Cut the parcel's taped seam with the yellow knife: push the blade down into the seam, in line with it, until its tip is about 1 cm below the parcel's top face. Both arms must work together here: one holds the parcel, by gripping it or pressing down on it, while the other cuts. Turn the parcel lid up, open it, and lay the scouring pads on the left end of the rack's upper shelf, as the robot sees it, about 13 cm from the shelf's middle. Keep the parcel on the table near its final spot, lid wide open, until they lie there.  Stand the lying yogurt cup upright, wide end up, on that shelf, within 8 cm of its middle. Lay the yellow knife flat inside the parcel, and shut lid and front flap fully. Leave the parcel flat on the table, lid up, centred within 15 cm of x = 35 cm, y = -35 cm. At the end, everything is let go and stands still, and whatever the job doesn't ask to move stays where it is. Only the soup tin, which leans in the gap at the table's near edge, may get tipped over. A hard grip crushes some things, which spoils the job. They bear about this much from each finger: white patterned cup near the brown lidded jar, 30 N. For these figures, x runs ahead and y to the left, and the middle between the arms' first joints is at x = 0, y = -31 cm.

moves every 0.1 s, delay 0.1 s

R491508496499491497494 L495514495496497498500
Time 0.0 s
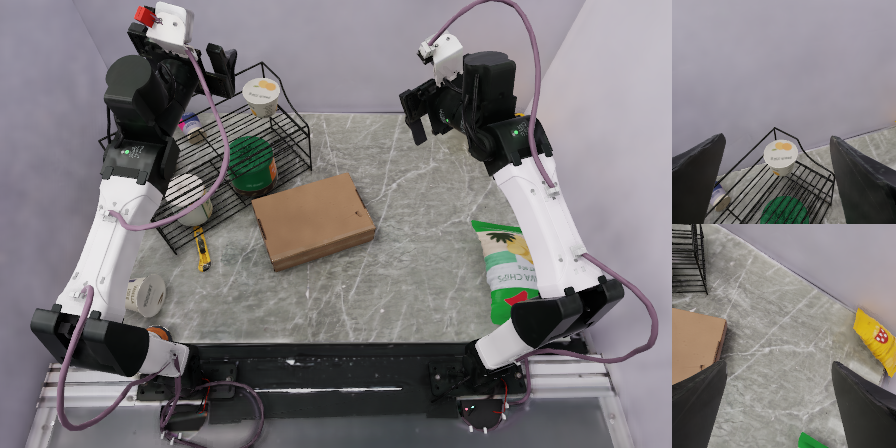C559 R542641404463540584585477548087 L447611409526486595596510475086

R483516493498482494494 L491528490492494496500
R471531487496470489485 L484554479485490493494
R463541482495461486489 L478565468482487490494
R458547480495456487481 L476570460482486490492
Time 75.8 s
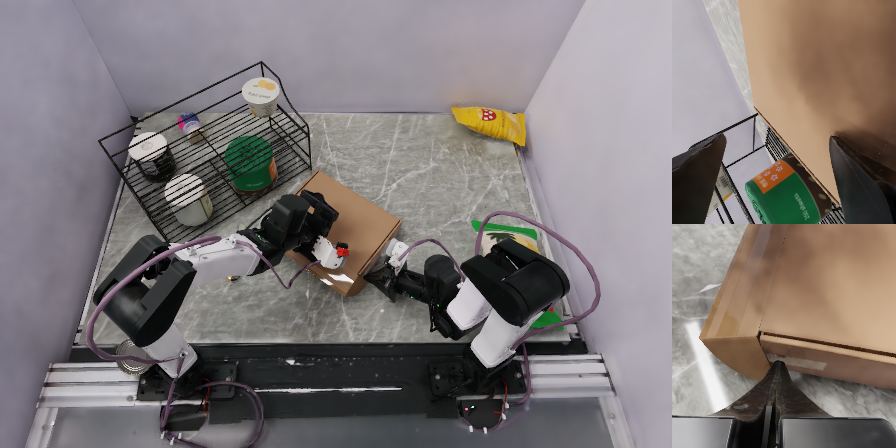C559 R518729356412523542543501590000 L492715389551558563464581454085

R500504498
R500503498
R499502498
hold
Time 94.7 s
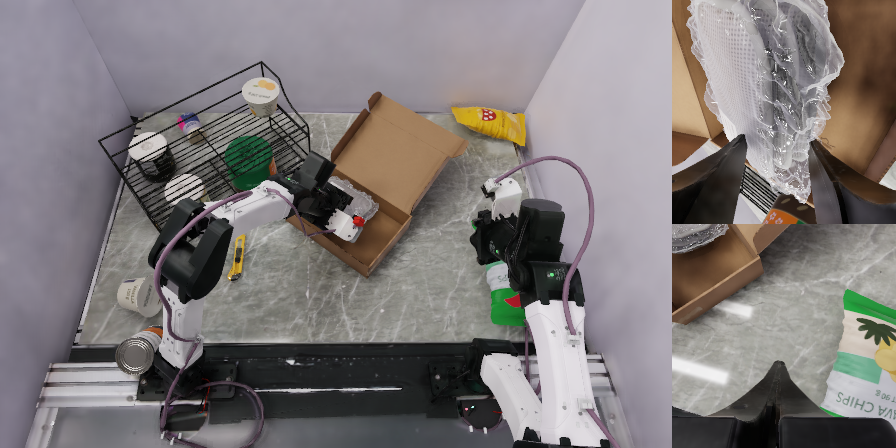C559 R570685360474558578595501530000 L499721399544583534449554433049

R499500503 L506455508506499496460
R499503501 L505474507504499497460
R499504499 L504488504
R499505498 L504491505
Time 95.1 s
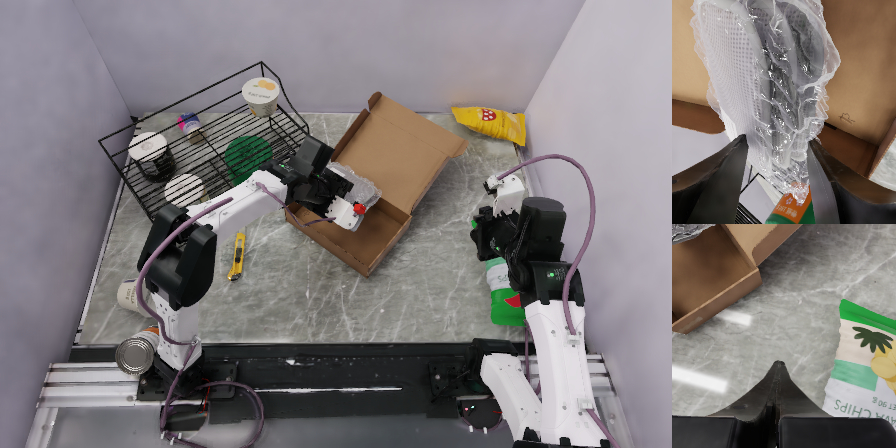C559 R570684361475555580595501530000 L499710399546581537451557435048

R500505498 L505490506
R500505498 L505490507502499498490
R500505498 L505490507502499498490
R500505498 L505491506
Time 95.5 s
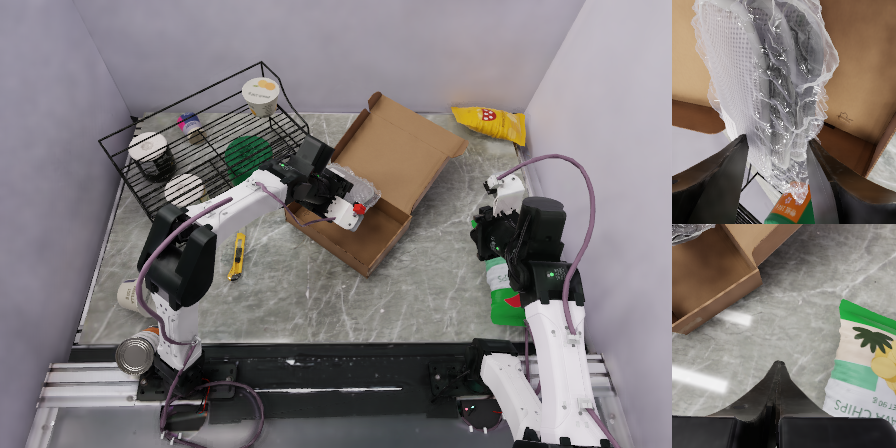C559 R570684361475555580595501530000 L500709399546581537451557435047

R500505498 L503497503
R500505498 L501503501
R500504498 L500505500
R500503498 L500505500
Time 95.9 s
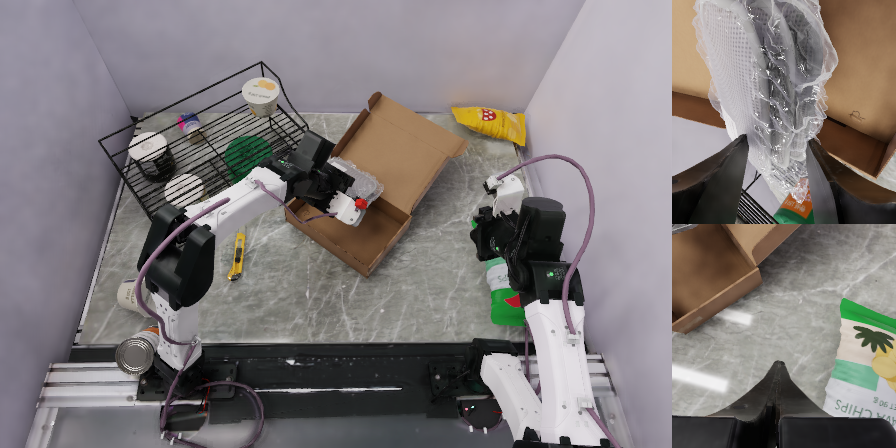C559 R570684361474555579595501530000 L500706401547579538452560435047

R500502499 L500505500
R500502499 L500505500
R500502499 L500505500
L500505500
L500504500
L500503500
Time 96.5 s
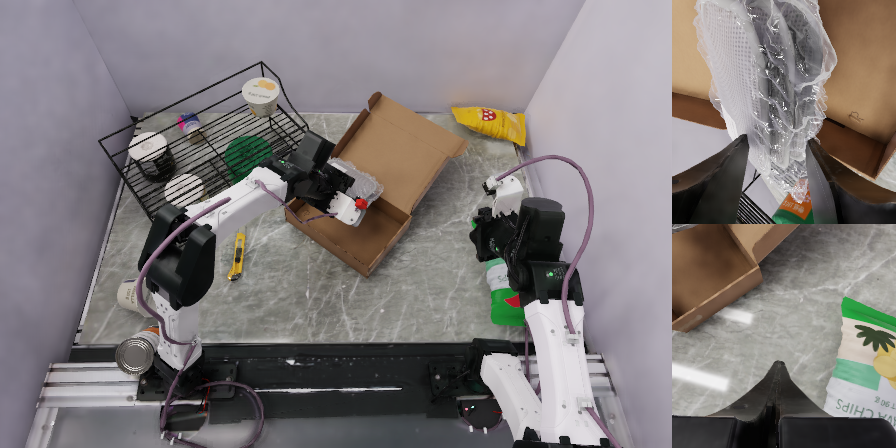C559 R569685361474556579595502530000 L500707401547580538452559435047

hold
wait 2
L504509506503500499490
L508518512505500497490
L509531513504500497490
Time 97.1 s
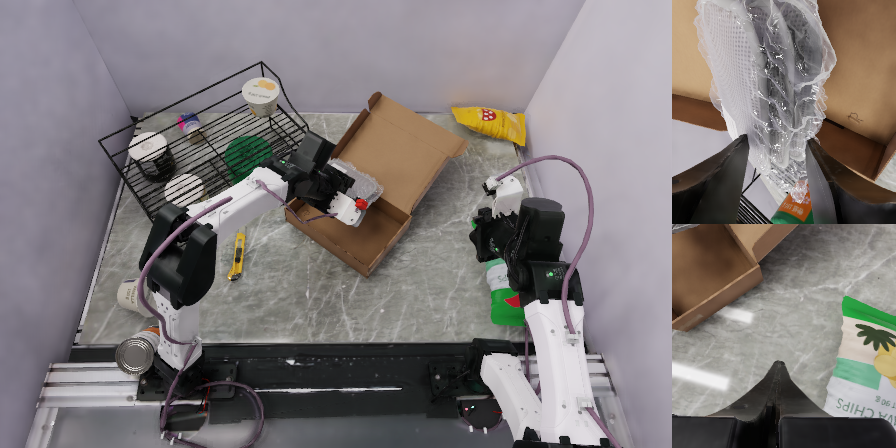C559 R569685361474556579595502530000 L501707401547580538452559435046

L507543511
L505545507
L504541505501500500490
L499541498498500502490
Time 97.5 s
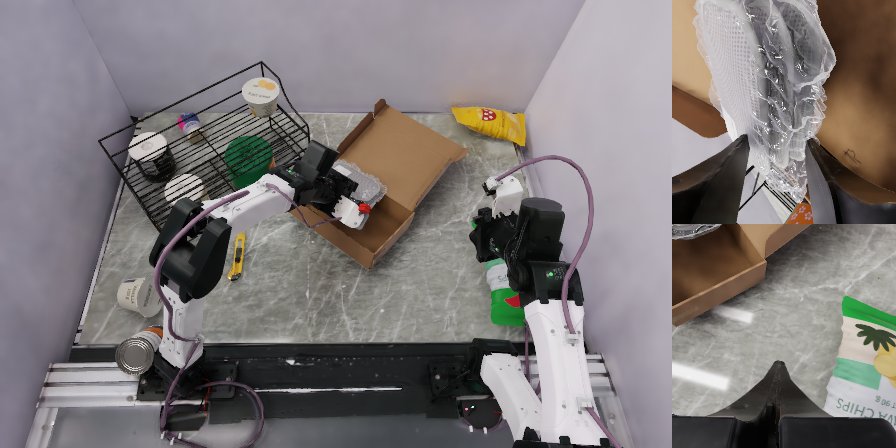C559 R569685361474556579595502530000 L504716405549577541454563437046

L496537495497500503490
L495527495497500502490
L496516496
L497511496
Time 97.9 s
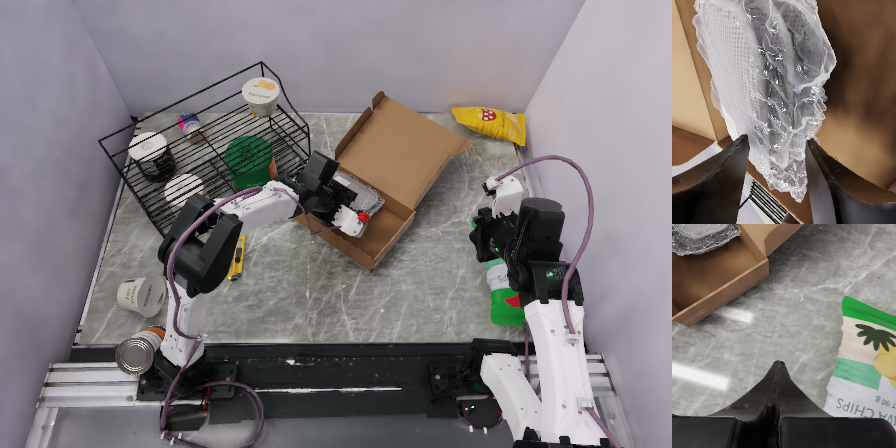C559 R569685361474556579595502530000 L503725404547579539453560436046

L498511496
L498511496499500501514
L498511496499500501507
L497512496499500501523
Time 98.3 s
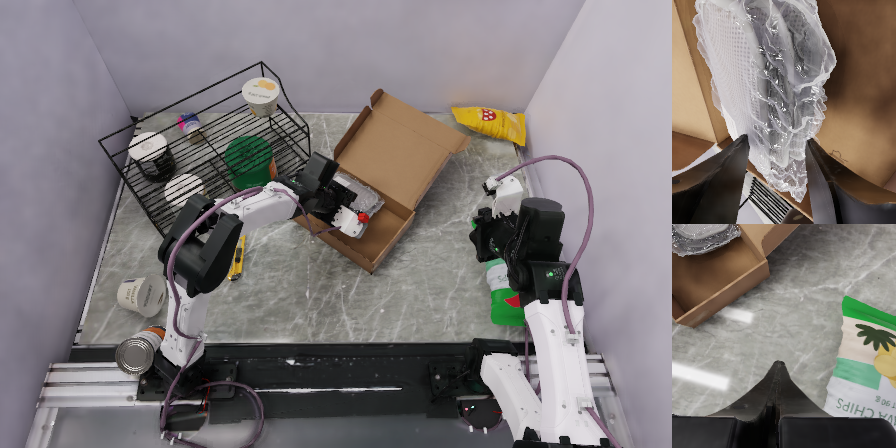C559 R569685361474556579595502530000 L503725405548579539453560436050

L497513496499500501514
L497513496499500501529
L497514496499500501519
L493512491498500502513
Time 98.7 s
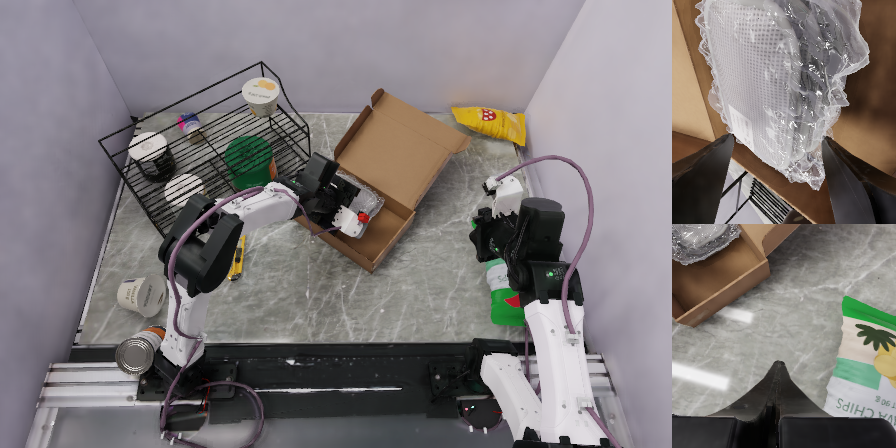C559 R569685361474556579595502530000 L504726405548578539453561436079

L489509487
L485507482498500502500
L482505478497500503500
L479496472494500505500
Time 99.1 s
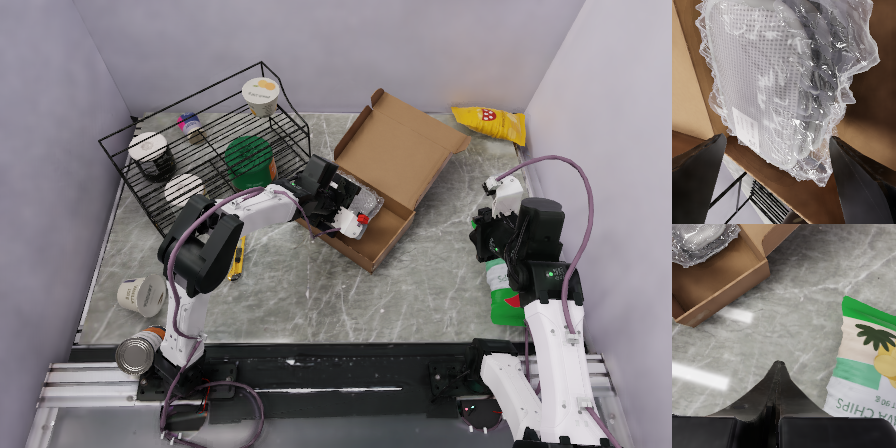C559 R569685361474556579595502530000 L504726405549577541454562437085

L478486471492500506500
L480474472491501506500
L483463474492501506500
L488456476491503507500
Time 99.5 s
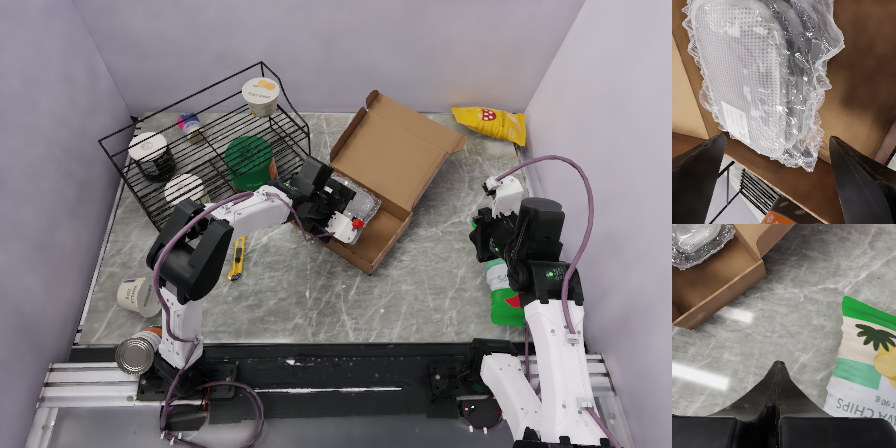C559 R569685361474556579595502530000 L499724398545582535451556433085

L493450477490505508500
L501442486493505505500
L507438494497506502500
L507459493498506502500
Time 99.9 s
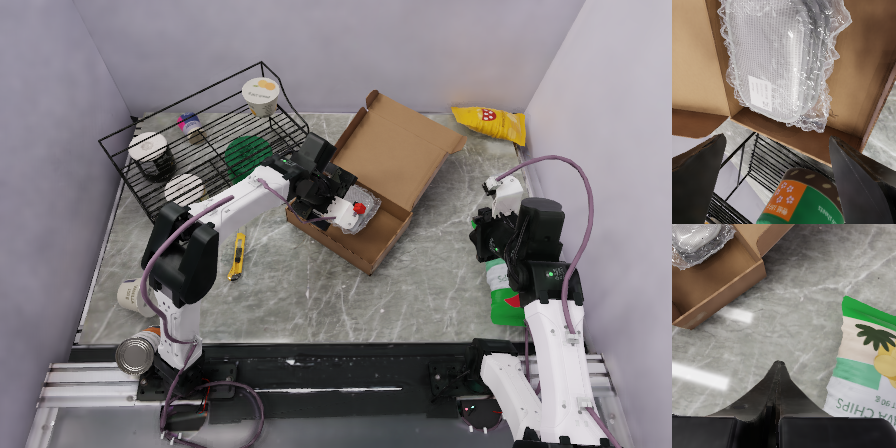C559 R569685361474556579595502530000 L498707398542585532449552431085

L503485489496505503500
L498511484493505505500
L497519485493504505500
L499513489495504503500
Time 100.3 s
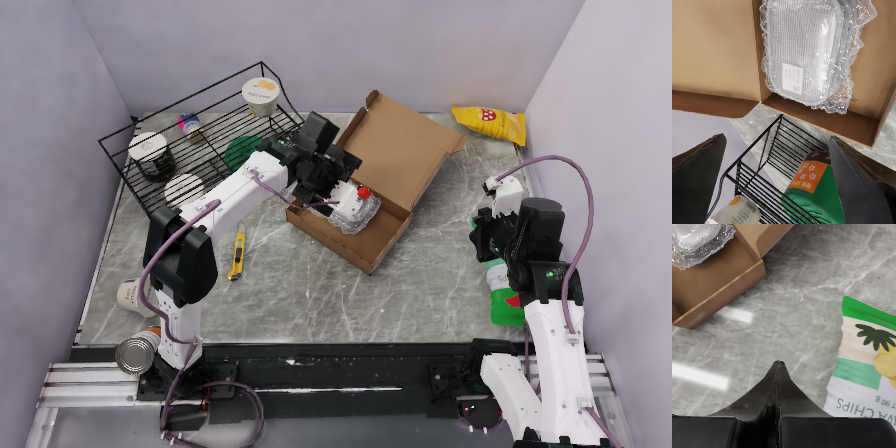C559 R569685361474556579595502530000 L500697398543584533449553432085

L501509490497504502500
L501508491497504502500
L501507493497503501500
L500506495
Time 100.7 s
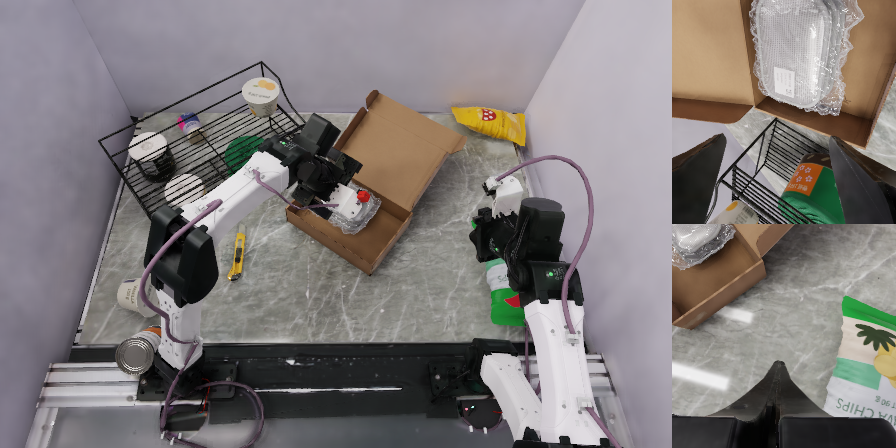C559 R569685361474556579595502530000 L500699397543585530446550433085

L499505497
L499504499
L499502500
hold
